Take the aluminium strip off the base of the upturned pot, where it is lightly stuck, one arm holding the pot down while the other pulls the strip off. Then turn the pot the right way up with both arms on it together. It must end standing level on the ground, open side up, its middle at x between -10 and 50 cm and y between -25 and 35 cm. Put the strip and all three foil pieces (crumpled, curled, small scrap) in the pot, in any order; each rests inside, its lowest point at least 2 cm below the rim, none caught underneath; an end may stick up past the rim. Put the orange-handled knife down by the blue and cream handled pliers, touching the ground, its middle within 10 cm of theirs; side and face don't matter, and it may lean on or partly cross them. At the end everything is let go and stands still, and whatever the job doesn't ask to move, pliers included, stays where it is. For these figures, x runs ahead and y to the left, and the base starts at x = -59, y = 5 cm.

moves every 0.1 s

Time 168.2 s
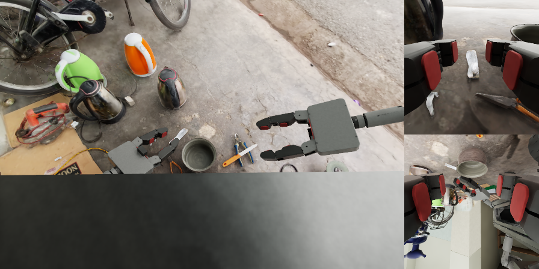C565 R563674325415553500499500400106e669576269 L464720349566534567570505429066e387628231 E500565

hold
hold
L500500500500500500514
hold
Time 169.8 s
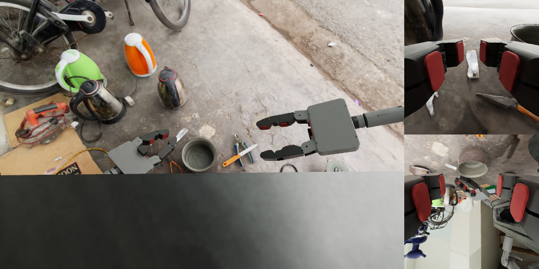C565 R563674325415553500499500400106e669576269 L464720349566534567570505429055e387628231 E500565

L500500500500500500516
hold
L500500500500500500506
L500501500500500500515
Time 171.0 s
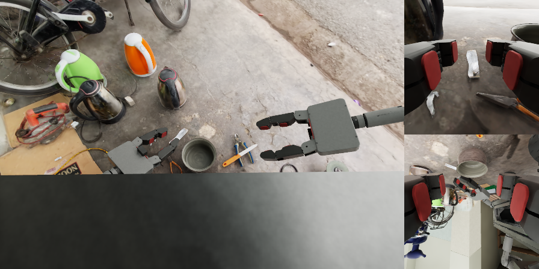C565 R563674325415553500499500400106e669576269 L463720349565534567570505429061e387628231 E500565

hold
L501500500500500500508
L501500500500500500510
hold
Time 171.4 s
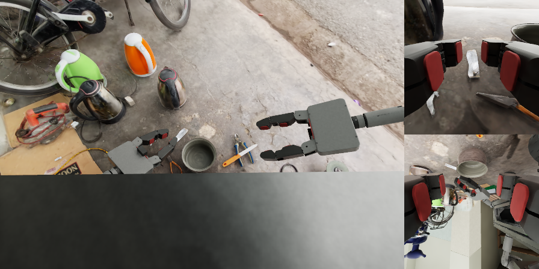C565 R563674325415553500499500400106e669576269 L463720349565534567570505429057e387628231 E500565

L500500500500500500513
hold
hold
L500500500500500500514
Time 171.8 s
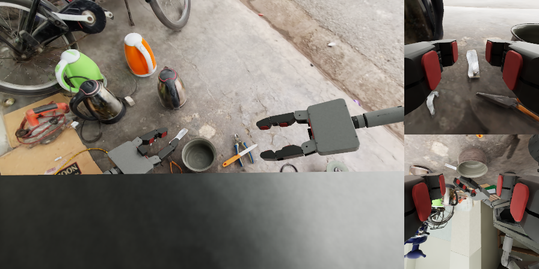C565 R563674325415553500499500400106e669576269 L463720349565534567570505429065e387628231 E500565

hold
hold
L500500500500500500516
hold
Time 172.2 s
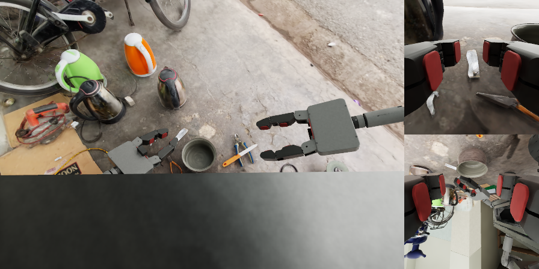C565 R563674325415553500499500400106e669576269 L463720349565534567570505429057e387628231 E500565

L500500500500500500508
L500500500500500500511
hold
L500500499500500500513
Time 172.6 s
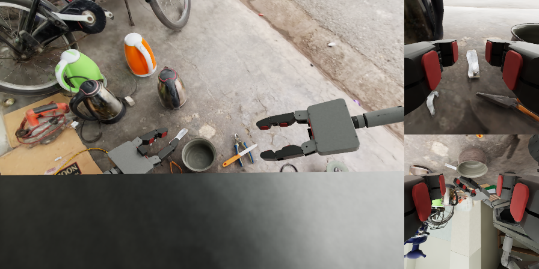C565 R563674325415553500499500400106e669576269 L463720349565534567570505429066e387628231 E500565

hold
hold
L500500500500500500514
hold
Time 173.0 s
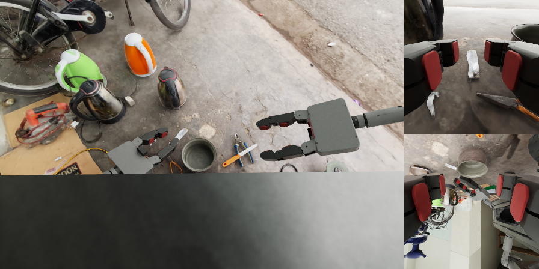C565 R563674325415553500499500400106e669576269 L463720349565534567570505429063e387628231 E500565

hold
L500500500500500500516
hold
L500500500500500500510
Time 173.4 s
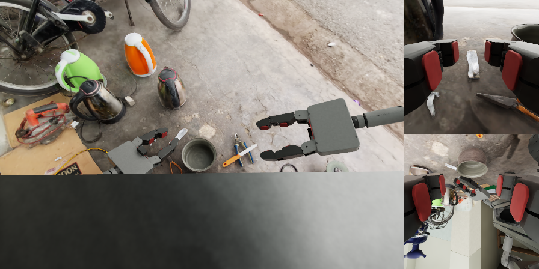C565 R563674325415553500499500400106e669576269 L463720349565534567570505429065e387628231 E500565

L500500500500500500506
hold
L500500500500500500516
L499502500
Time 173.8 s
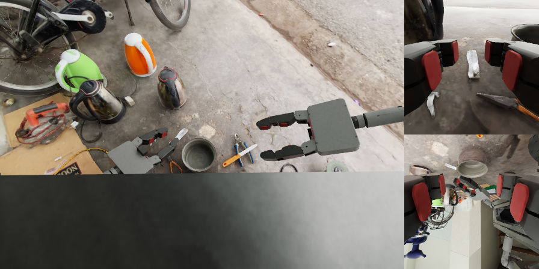C565 R563674325415553500499500400106e669576269 L464720349566534567570505429054e387628231 E500565

L500503500
L500503499500500500518
L500503499
L500504500500500500508
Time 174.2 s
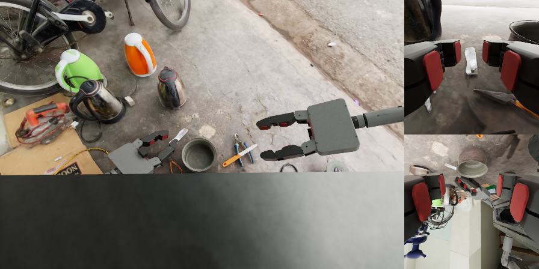C565 R563674325415553500499500400106e669576269 L464722347566535567570504429060e387628231 E500565

L500503500500500500513
L500503500
L500503499500500500513
L500503500
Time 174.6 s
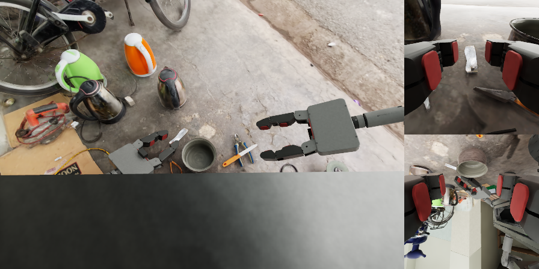C565 R563674325415553500499500400106e669576269 L464724347566535567570504429053e388629233 E500565

L500503500
L500503500500500500515
L500503500
L500504499
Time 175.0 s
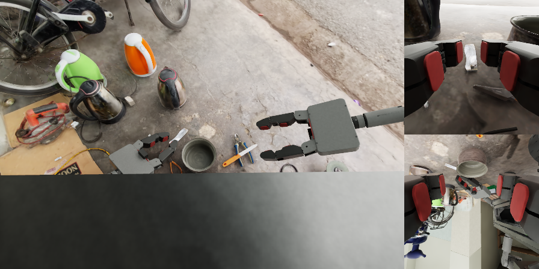C565 R563674325415553500499500400106e669576269 L464725347566535567570504429056e389629234 E500565

L500503500500500500518
L500503500
L500502500501500500510
L500502500501500500505
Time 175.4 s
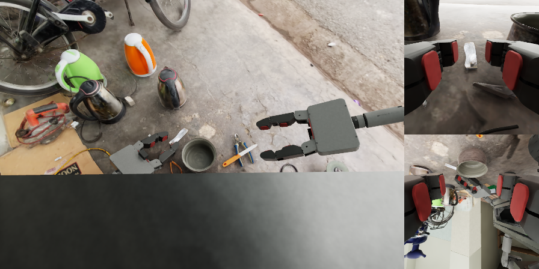C565 R563674325415553500499500400106e669576269 L463727347566535567570505429055e390629236 E500565

L500502500
L500503500500500500515
L500503500
L500503500
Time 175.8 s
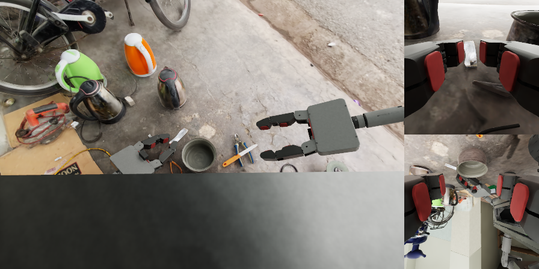C565 R563674325415553500499500400106e669576269 L463728346566535567570505429054e390629238 E500565

L500503499500500500514
L500503500
L500503500
L500503500500500500518
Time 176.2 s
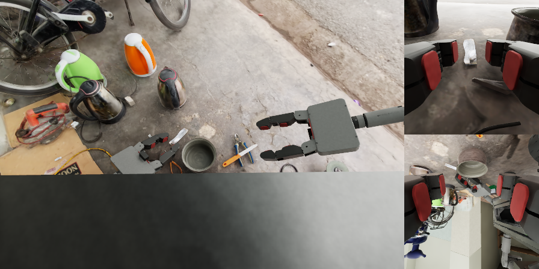C565 R563674325415553500499500400106e669576269 L463729346566535567570505429066e391629240 E500565

L500503500
L500503500500500500509
L500503500500500500508
L500503500
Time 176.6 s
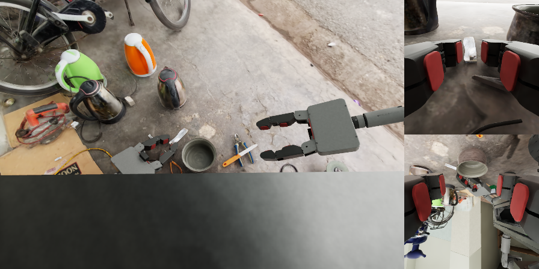C565 R563674325415553500499500400106e669576269 L463731346566535567570505429056e392629243 E500565

L500503500500500500513
L500503500
hold
L500501501500499499515
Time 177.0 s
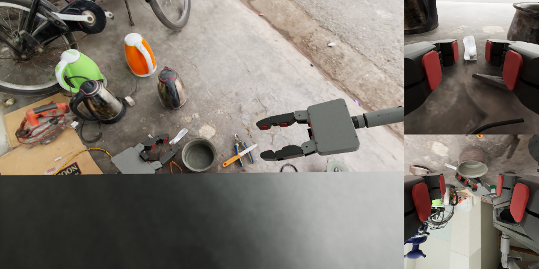C565 R563674325415553500499500400106e669576269 L463732346565535567570505429059e393629247 E500565

hold
L500501501500500500509
L500502500
L500502500500500500508
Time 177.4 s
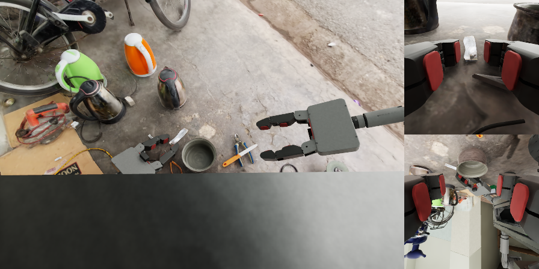C565 R563674325415553500499500400106e669576269 L463732346565534568571505429060e394628250 E500565

L500503500
L500503500
L500500500
hold
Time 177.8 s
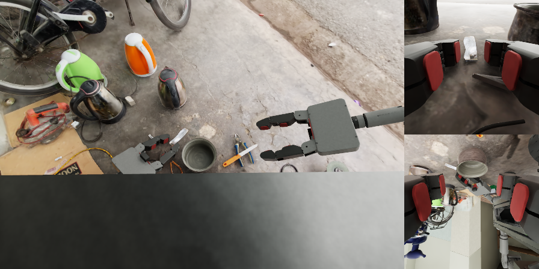C565 R563674325415553500499500400106e669576269 L464732346565534568571505429060e395628253 E500565

L500500499
L500500500500500500505
L500502499
L499502499500500500505
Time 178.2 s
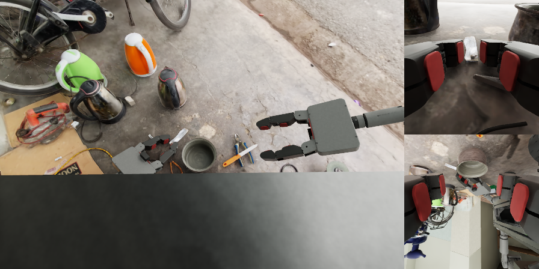C565 R563674325415553500499500400106e669576269 L464732347565534568571505429052e395628253 E500565

L499502500500500500519
hold
hold
hold
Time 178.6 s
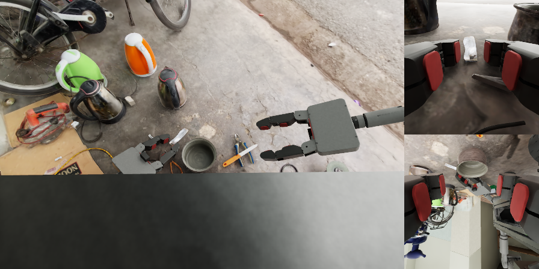C565 R563674325415553500499500400106e669576269 L464732346565534568571505429059e395628254 E500565

hold
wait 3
L500502499500500500460
L500503499500500500460
L500504500500500500482
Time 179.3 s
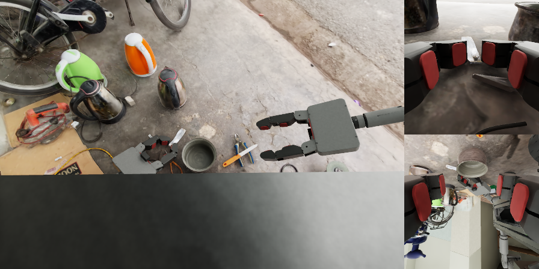C565 R563674325415553500499500400106e669576269 L464731347566533568571504430004e395628254 E500565

L500502501
L498509497
L499506499
L498505499
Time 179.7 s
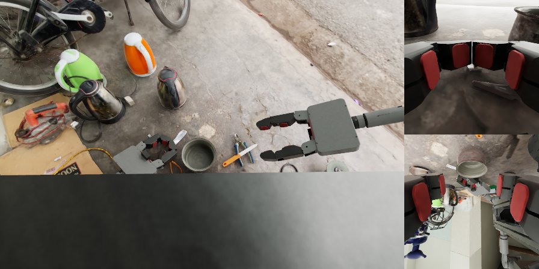C567 R566676319415553500499499400106e672577263 L468732342566532568570504429002e398629250 E500565

L499505499
L499504499
L499504499
L500500500
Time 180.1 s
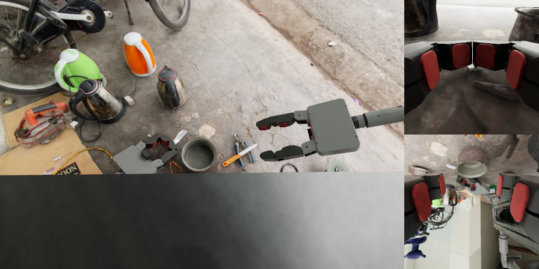C567 R566675319415553500499499400106e672577263 L468731343566532568571504429001e398629249 E500565

hold
L500501499
L500500499
hold
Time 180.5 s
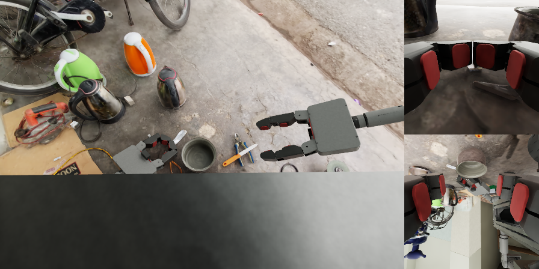C567 R566675319415553500499499400106e672577263 L468731343566532568570504429001e398629248 E500565

L499502498e502499505
L499504497e505497517
L510500495e501499515
L507499498e494501506
